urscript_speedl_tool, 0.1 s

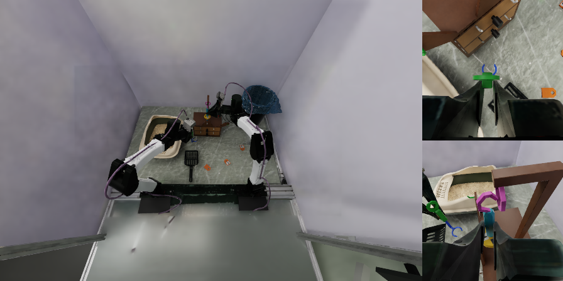R 11 692 625, -98 9 18, 18 3 98, 14. L -102 782 490, 57 56 60, 73 -1 -69, 13. Camera 957, 4 86 50, 100 -4 0

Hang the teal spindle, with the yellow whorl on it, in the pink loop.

speedl(in_tool([-0.001, -0.004, 0.002, 0.07, 0.00, 0.04]), a=5) # right
rq_move(255) # right
speedl(in_tool([-0.005, -0.058, 0.032, 1.02, 0.05, -0.68]), a=5) # left
rq_move(255) # left
